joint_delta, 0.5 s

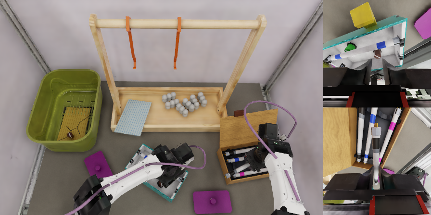R joints -11 85 69 -61 11 52, 280 -368 130, 15 -23 -96, -90 -44 -4, 15. L joints -56 118 100 -66 -2 -6, 221 -12 97, 7 -7 -99, -76 -65 -1, 34. Camera 4 -2 1050, 50 0 -86, 1 -100 1

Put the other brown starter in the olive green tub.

R391564520544431548485 L500500500500501500499
